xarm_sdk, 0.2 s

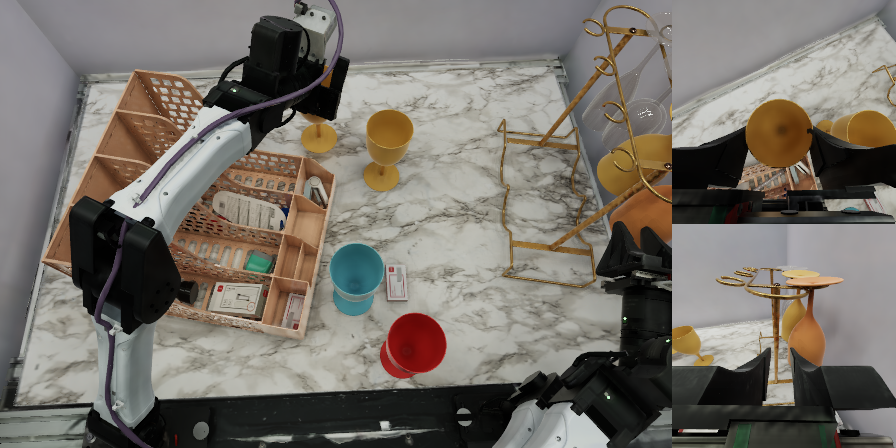R 219 -421 258, 95 -26 16, -27 -96 1, 28. L 553 6 187, 76 -41 -51, -47 -88 0, 84. Camera 17 -9 797, 40 -1 -92, -5 -100 -1
right.set_servo_cartesian([219.1, -421.1, 257.8, 5.1, -80.9, 159.4])
right.set_gripper_position(276)
left.set_servo_cartesian([552.8, 5.8, 186.7, 179.5, -59.3, -27.9])
left.set_gripper_position(815)

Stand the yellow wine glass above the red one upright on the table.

right.set_servo_cartesian([219.5, -421.4, 266.0, 8.8, -79.8, 155.5])
right.set_gripper_position(278)
left.set_servo_cartesian([555.7, 1.9, 164.4, 180.7, -59.2, -29.4])
left.set_gripper_position(420)
